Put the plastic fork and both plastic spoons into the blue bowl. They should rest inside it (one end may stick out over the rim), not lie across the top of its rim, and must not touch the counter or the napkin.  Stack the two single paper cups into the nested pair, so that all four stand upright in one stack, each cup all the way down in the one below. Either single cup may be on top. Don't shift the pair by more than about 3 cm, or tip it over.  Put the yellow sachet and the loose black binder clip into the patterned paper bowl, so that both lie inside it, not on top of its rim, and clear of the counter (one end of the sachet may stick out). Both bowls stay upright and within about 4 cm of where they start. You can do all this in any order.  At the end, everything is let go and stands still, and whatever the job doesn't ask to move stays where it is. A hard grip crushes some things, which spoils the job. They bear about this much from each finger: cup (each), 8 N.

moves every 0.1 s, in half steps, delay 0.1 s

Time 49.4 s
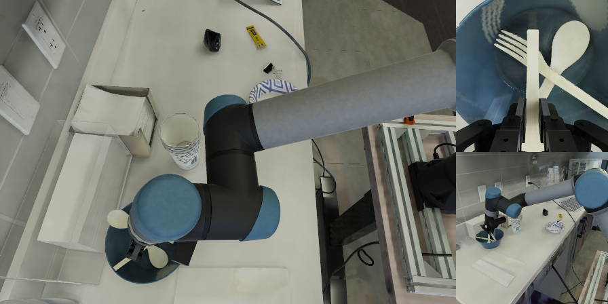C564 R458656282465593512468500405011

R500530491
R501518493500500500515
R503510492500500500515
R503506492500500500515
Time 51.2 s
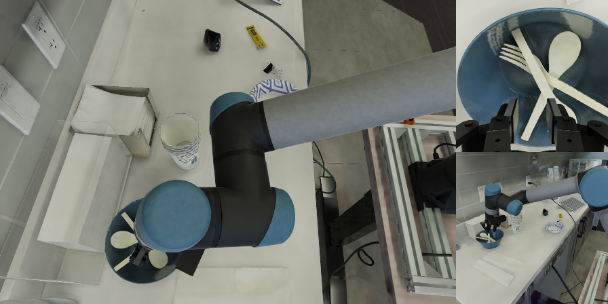C564 R466644282470594517452500412026

R626358617492618493517
R627396652490632494508
R625430675488642494500
R619464691487652495500
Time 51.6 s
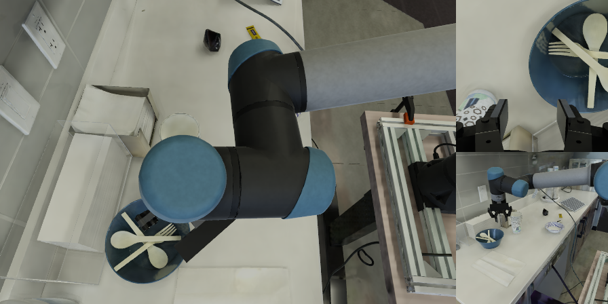C564 R480630296485596525416501446043

R615490700485658496500
R610510705484664499500
R606524706484670503500
R602532706483672506500
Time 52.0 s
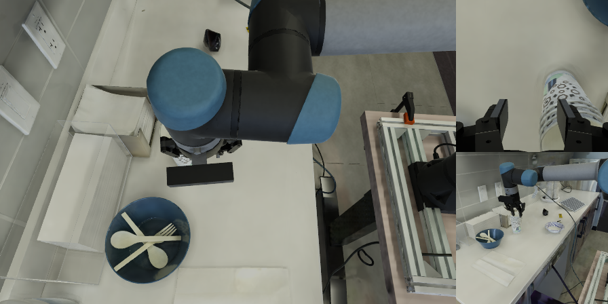C564 R493630320503597523400501509043

R600536707485674510500
R598538708485674511500
R597540706487672515500
R597540706490668516500
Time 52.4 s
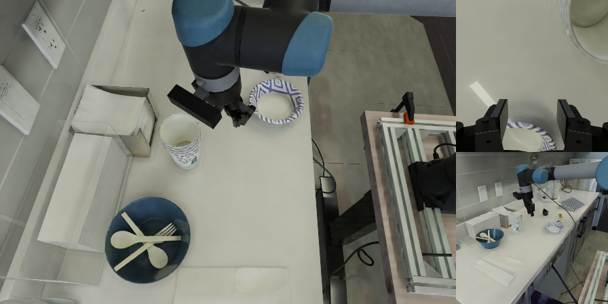C564 R505635344512599511431500573043

R597540706492664517500
R596540707495658518500
R594540708498652519500
R594540708501640517500
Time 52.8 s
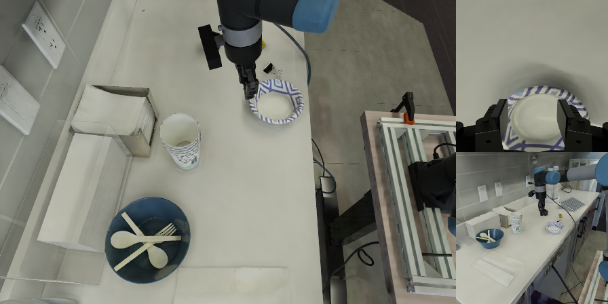C564 R516641369509600501492500600043

R594540708503632516500
R588538695504612514500
R584534682505598511500
R568526649504574509500
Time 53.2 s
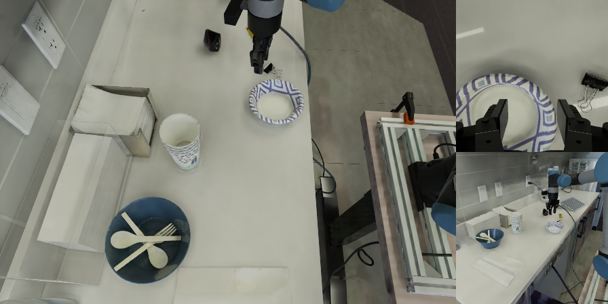C564 R526647393503600499543500590043

R555522622505556506500
R538514581503536505500
R524508551502520504500
R514504529501512502500
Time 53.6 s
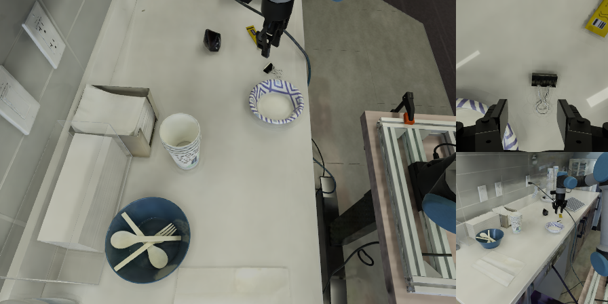C564 R532650406500600500562500579043

R508502516
R504500509
R503500505
R502498504
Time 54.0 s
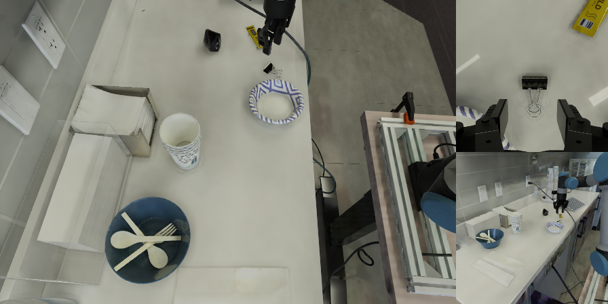C564 R533650408500600500564500577043

hold
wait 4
R501524502
R499550503500502500500
R501580502
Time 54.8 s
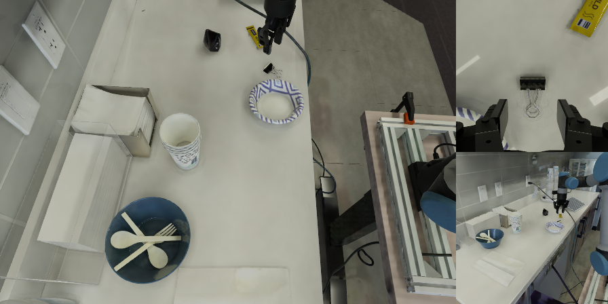C564 R533651408500600500564500577043

R501602502
R501600502
R502590499
R502572499
